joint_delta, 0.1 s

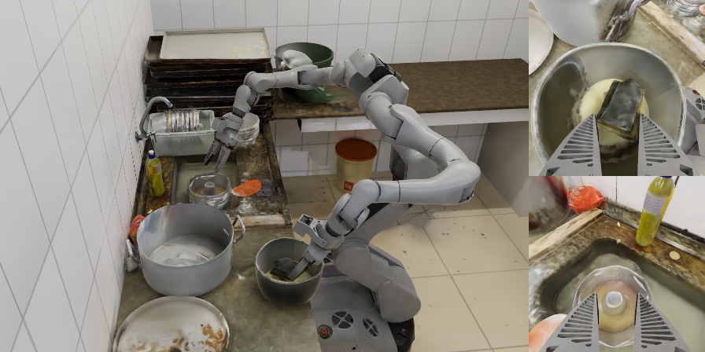R joints -27 -65 -23 -115 64 -64 7, 570 -220 88, 49 35 -80, 59 -81 1, 65. L joints 127 57 -71 -130 -40 52 -46, 301 432 101, 36 -26 -89, -56 -83 2, 70. Camera 517 1574 1254, -8 -82 -56, -100 10 0

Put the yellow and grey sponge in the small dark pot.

R527496459512499514508499 L500507516507507488509497
